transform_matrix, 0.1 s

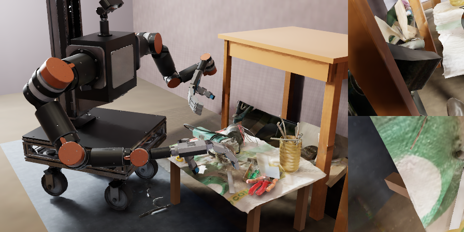R 585 -228 42, 26 -3 -96, -95 18 -26, 134, tips -101 -37 149, -160 -196 130, -129 -211 129, -102 -232 126. L 399 485 125, 94 3 -33, 2 -100 -2, 145, tips -104 35 147, -157 205 127, -127 222 126, -95 235 127. Camera 991 -1738 854, -32 88 -34, 94 34 0
right matrix: -0.176 -0.948 0.264 0.585 -0.984 0.176 -0.026 -0.228 -0.021 -0.264 -0.964 0.042; gripper: 0.134; thumb: -0.101 -0.037 0.149; index: -0.160 -0.196 0.130; middle: -0.129 -0.211 0.129; ring: -0.102 -0.232 0.126
left matrix: 0.330 0.020 0.944 0.399 -0.013 -1.000 0.026 0.485 0.944 -0.020 -0.329 0.125; gripper: 0.145; thumb: -0.104 0.035 0.147; index: -0.157 0.205 0.127; middle: -0.127 0.222 0.126; ring: -0.095 0.235 0.127

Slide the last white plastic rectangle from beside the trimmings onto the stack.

right matrix: -0.028 -0.961 0.275 0.597 -1.000 0.028 -0.004 -0.219 -0.004 -0.275 -0.961 0.043; gripper: 0.135; index: -0.160 -0.195 0.131; middle: -0.129 -0.211 0.130
left gripper: 0.144; ring: -0.095 0.234 0.127
